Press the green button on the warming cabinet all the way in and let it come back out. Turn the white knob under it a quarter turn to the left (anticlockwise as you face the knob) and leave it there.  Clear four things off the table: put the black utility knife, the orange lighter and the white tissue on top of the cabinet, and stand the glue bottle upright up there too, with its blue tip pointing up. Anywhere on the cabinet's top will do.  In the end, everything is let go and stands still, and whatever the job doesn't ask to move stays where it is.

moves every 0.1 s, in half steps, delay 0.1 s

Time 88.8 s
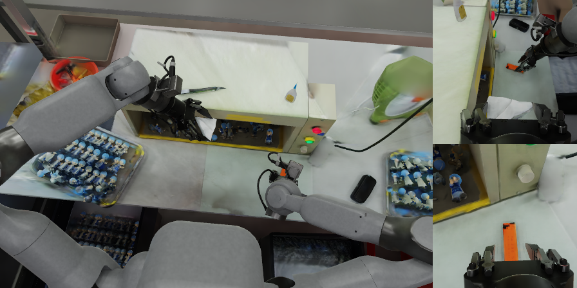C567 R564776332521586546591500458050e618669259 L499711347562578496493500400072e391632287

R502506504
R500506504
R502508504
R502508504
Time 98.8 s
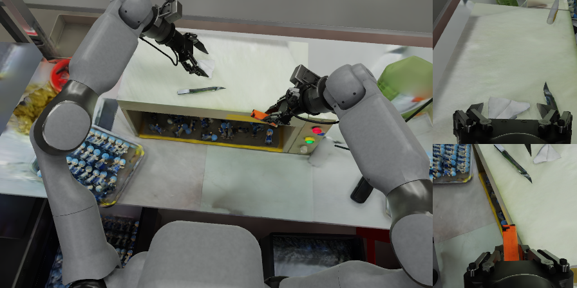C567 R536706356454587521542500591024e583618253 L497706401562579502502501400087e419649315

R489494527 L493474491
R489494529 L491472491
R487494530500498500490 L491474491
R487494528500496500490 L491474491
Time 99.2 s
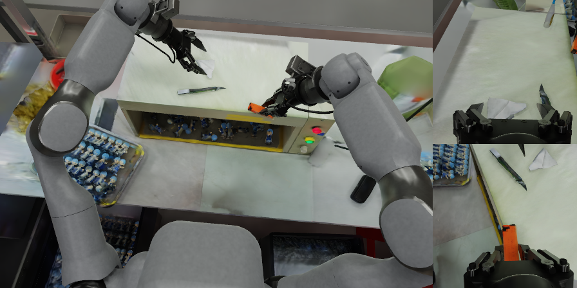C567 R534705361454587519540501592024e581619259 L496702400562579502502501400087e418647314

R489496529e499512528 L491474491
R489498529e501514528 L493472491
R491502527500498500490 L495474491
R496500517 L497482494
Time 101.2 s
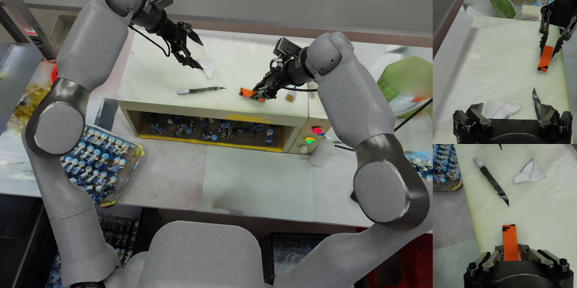C567 R528709376453586518536500593024e576624274 L493693399562578502502501400087e418644312

R497506506
R497506506
R496508504
R496506504
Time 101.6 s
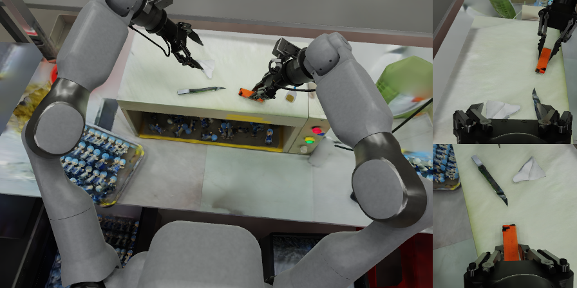C567 R528710377453586518536500593024e576625275 L493693399562578502502501400087e418644312

R498504502
R498504502e508508503
Re508506503
hold
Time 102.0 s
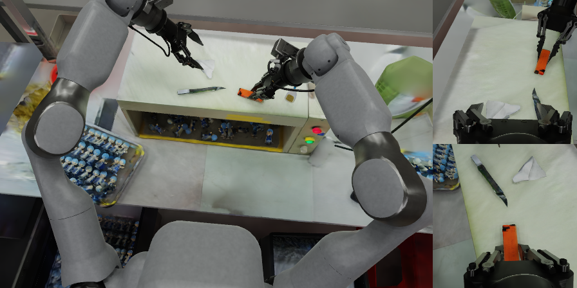C567 R527711377453586518536500593024e576625276 L493693399562578502502501400087e418644312

hold
hold
R502500500500500500528
R502498500500500500528
R504488500500500500524
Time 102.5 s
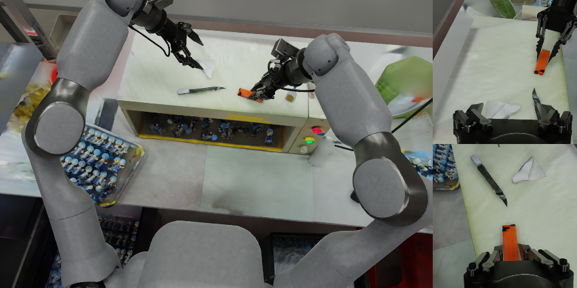C567 R527711377453586518536500593035e577625276 L493693399562578502502501400087e418644312

R506478497500500500508
R508470497
R507470495
R509472495
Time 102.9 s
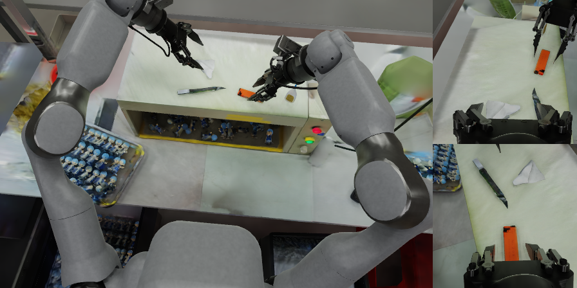C567 R528707376453586518536500593050e576625275 L493693399562578502502501400087e418644312

R511472495
R511472493
R511472491500502498500
R511472491
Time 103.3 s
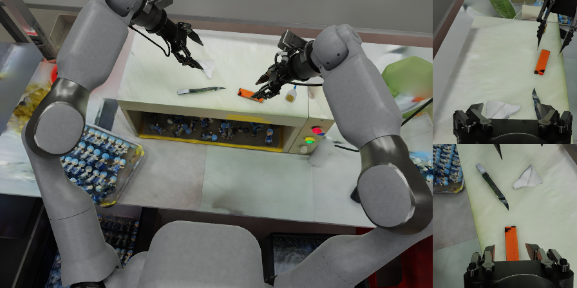C567 R530701375453586518536500593050e577623272 L493693399562578502502501400087e418644312

R509472491e509498487
R507472493e509498489
R503468494
R504468496
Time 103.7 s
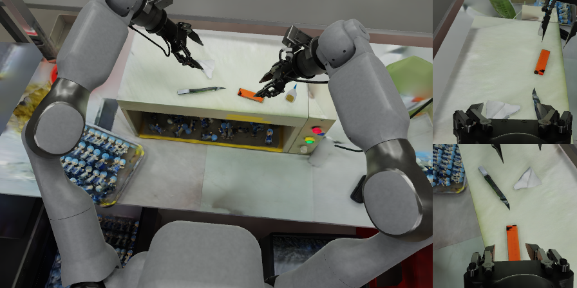C567 R531696373454587518537501593050e577622270 L493693399562578502502501400087e418644312

R504478498
R502486500
R500494500
hold
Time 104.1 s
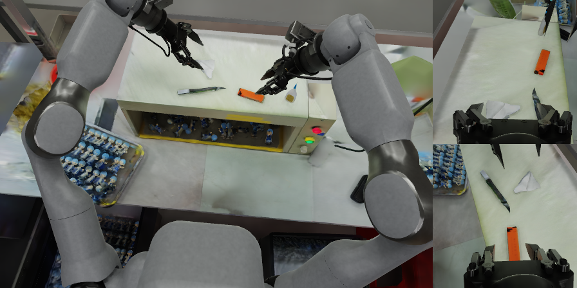C567 R532692373453587518537500593050e577621269 L493693399562578502502501400087e418644312

hold
hold
hold
hold
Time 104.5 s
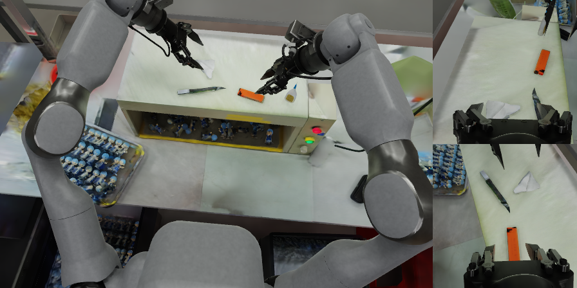C567 R532692373454587518537500593050e577621269 L493693399562578502502501400087e418644312

hold
hold
hold
hold
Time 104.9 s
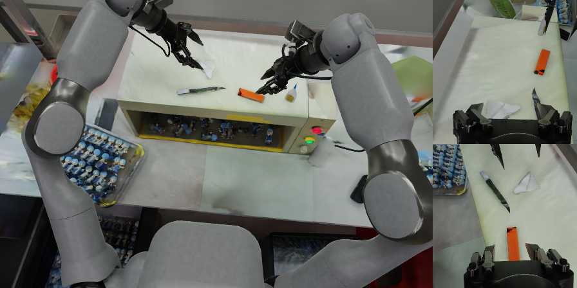C567 R532692373454587518537500593050e577621269 L493693399562578502502501400087e418644312

hold
hold
hold
hold
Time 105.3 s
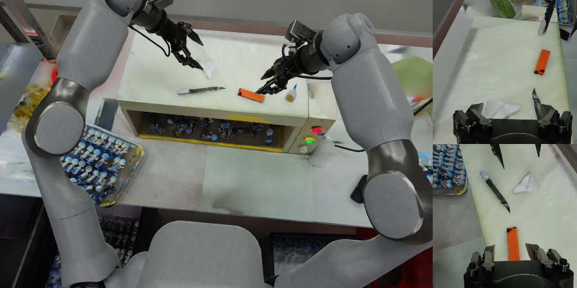C567 R532692373454587518537500593050e577621269 L493693399562578502502501400087e418644312

done
